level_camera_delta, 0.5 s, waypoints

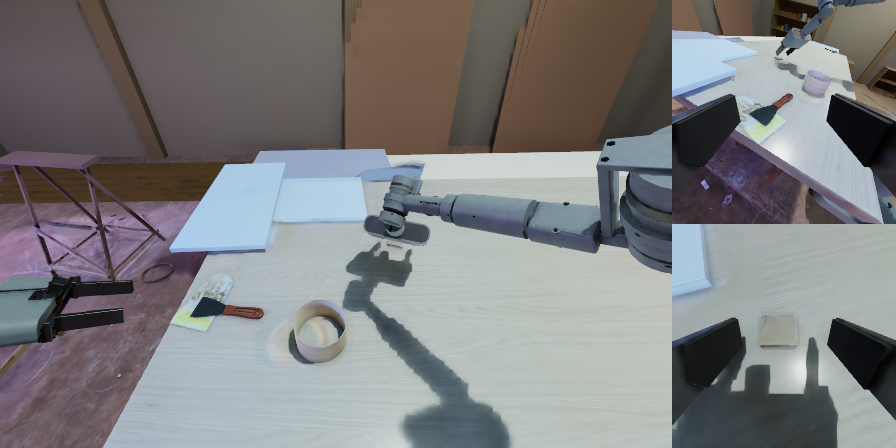R 180 532 630, 25 71 66, 94 0 -35, 88. L -432 436 335, 87 33 37, 45 -21 -87, 88. Base. Camera 578, -1 60 80, 100 2 0

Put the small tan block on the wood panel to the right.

R499509521507499497485 L500500500500500500500 B500500500
